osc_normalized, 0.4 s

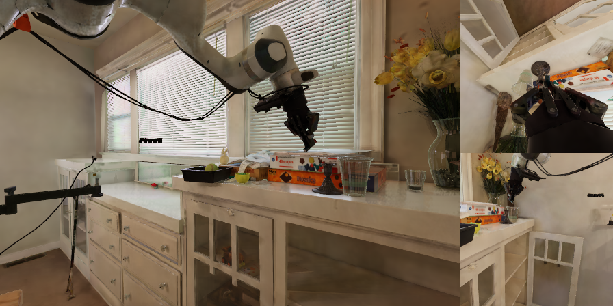R 812 -57 156, 38 -14 -91, 26 97 -4, 13. Camera 199 -448 152, 62 79 -4, 79 -62 -1

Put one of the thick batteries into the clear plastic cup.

[0.085, -0.289, 0.039, -0.025, -0.073, 0.017, 1.00]
